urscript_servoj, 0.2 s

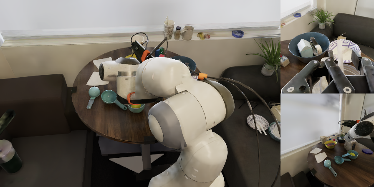R joints 10 -5 15 -129 -74 104 -58, 556 -4 189, 43 -83 -34, -89 -46 -1, 40. Camera -306 171 897, 70 -4 -71, -6 -100 0
servoj([0.1683, -0.0887, 0.2533, -2.2457, -1.2861, 1.8082, -1.0115])
rq_move(141)

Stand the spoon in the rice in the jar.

servoj([0.2091, -0.1257, 0.3067, -2.2062, -1.2141, 1.7137, -1.0635])
rq_move(140)
